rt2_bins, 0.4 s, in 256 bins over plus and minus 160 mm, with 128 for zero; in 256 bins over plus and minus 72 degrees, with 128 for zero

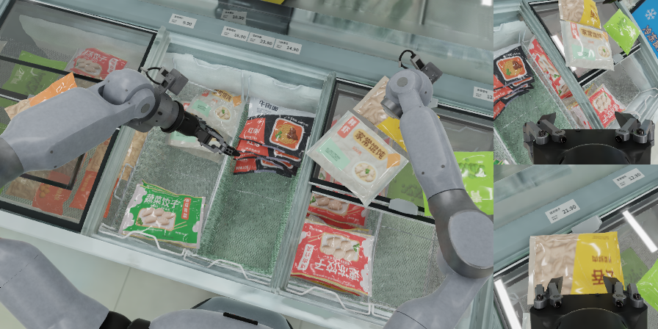R 761 -289 172, 38 -21 -90, -52 -86 -1, 63. L 489 130 282, 11 -65 -75, -55 -66 50, 90. Camera 101 -14 1254, 34 9 -94, 25 -97 0

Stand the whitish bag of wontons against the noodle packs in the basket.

0 62 167 159 133 136 128 74 128 128 128 128 128 128 0
